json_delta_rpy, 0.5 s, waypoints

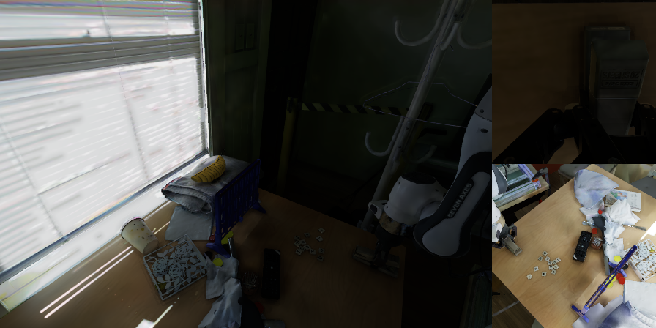R 328 -67 14, 0 0 -100, -22 97 0, 38. Camera 302 610 697, 58 -61 -53, -71 -70 4

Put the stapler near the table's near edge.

{"arm": {"position": {"x": 0.3, "y": -0.7, "z": 10.0}, "rotation": {"roll": 0.1, "pitch": 0.0, "yaw": -0.1}, "grip": 0.88}}
